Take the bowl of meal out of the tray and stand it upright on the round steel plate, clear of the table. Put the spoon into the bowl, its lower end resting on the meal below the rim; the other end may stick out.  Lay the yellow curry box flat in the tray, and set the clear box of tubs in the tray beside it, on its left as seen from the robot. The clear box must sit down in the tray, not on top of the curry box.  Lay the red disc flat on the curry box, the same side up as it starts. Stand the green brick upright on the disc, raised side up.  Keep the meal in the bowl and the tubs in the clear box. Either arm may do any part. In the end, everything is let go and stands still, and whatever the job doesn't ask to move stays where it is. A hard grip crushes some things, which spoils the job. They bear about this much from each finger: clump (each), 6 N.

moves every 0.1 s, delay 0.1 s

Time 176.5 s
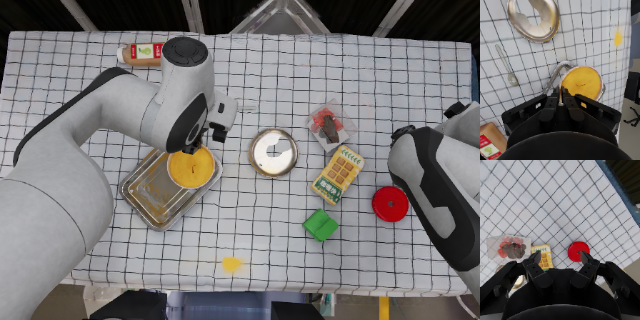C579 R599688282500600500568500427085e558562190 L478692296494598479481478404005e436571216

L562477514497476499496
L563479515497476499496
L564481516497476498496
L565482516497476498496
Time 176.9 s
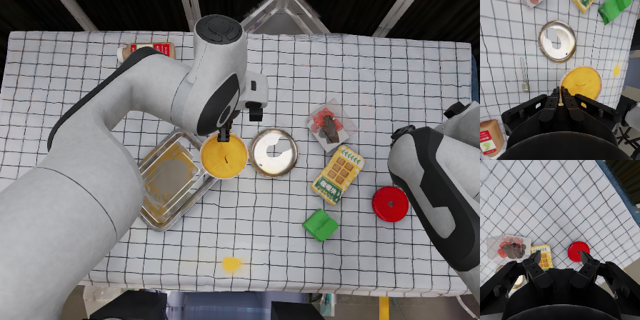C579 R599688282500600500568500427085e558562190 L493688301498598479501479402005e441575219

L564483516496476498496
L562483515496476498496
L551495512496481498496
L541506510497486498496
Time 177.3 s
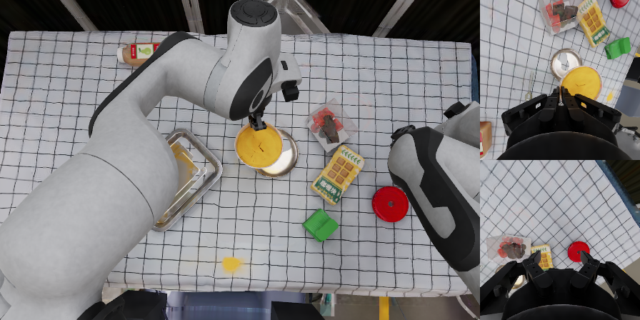C579 R599688282500600500568500427085e558562190 L510687306504598479524479405005e447583224

L526520504497492498496
L515529501497495498496
L509529499498497498496
L507525499499498497496
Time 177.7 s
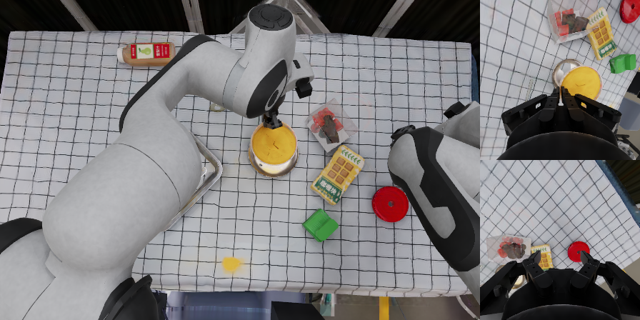C579 R599688282500600500568500427085e558562190 L517698308505597477531477408005e451591229

L508516499499498497496
L509508499499499497496
L509498499500499497496
L509490499500499497496
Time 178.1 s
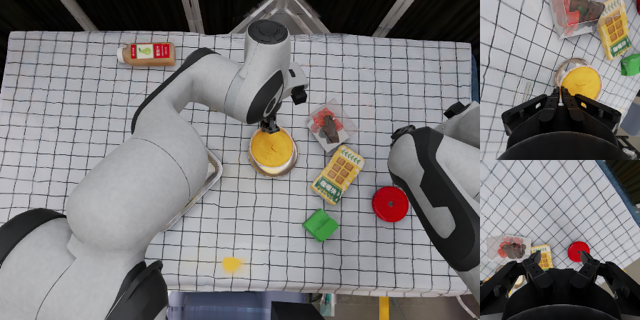C579 R599688282500600500568500427085e558562190 L516707308505597477532476408005e453596231

L509485499500499497496
L508483498500499497496
L508484498
L507485497
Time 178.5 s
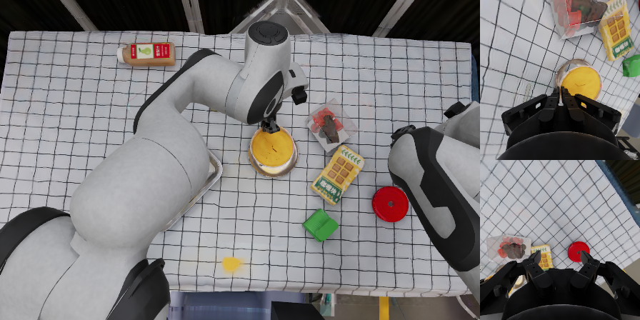C579 R599688282500600500568500427085e558562190 L517707308505597477533477408005e453596232

L505486496
L502488496
L499491496
L497494496
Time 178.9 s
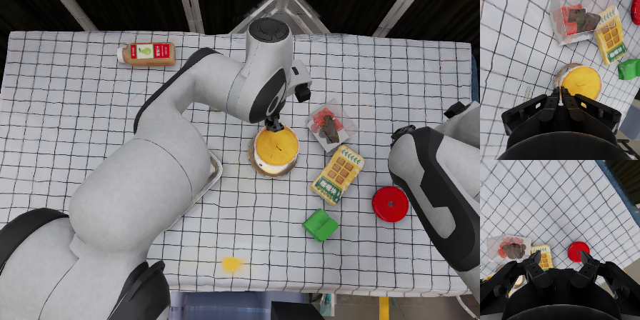C579 R599688282500600500568500427085e558562190 L520704309508597478533476409005e453596231

L495498495
L495501494
L496502494
L498501496
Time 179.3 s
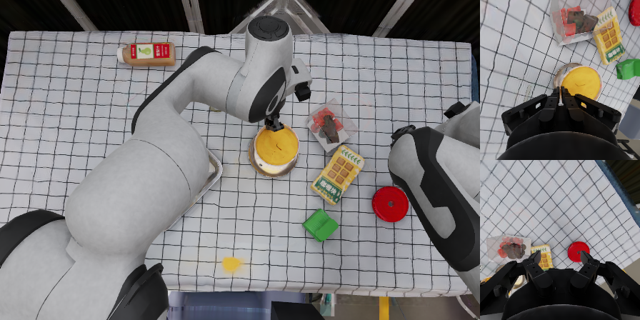C579 R599688282500600500568500427085e558562190 L519704308507597477533476409005e453595231

L499500498
hold
hold
hold
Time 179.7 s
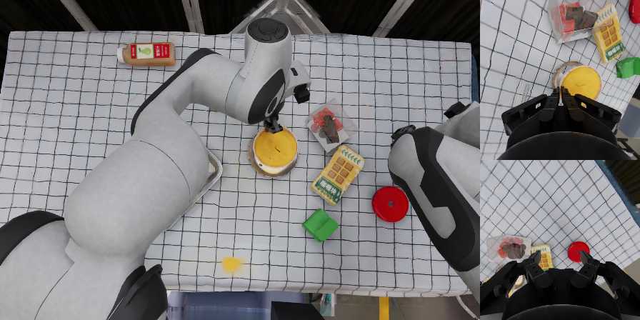C579 R599688282500600500568500427085e558562190 L519704307507597477533476409005e453594230

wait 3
L500504502
L500508503
L500511504
L500514505
L501516505
